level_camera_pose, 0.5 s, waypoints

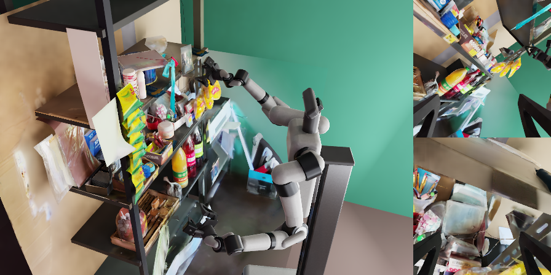R -32 871 1865, -83 16 53, 42 -44 79, 81. L -43 1161 1153, -43 -16 89, 57 -81 13, 81. Base. Camera 1197, 0 56 83, 100 0 0
R492718716417516553542456579081 L489790538457484589557419513081 B500500500

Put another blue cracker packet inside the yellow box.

R504697732422507562562500578082 L489790538457484589558419513080
